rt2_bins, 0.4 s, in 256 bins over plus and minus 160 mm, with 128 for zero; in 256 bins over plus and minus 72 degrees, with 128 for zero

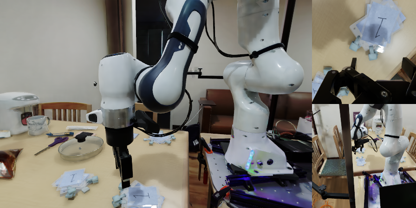R 418 224 100, 0 -1 -100, -55 84 -1, 85. Camera 257 609 417, 16 -96 -23, -99 -16 1

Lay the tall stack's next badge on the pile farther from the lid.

0 141 134 97 126 122 142 159
